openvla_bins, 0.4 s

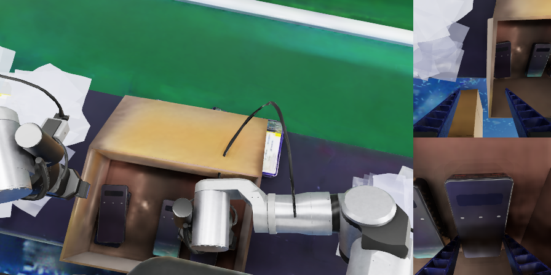R -2 256 985, -4 35 93, 98 19 -3, 65. L -288 105 810, -2 26 97, 98 18 -3, 76. Camera 1042, 0 -19 -98

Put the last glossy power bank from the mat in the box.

128 128 129 129 128 128 188 128 128 128 128 128 128 187
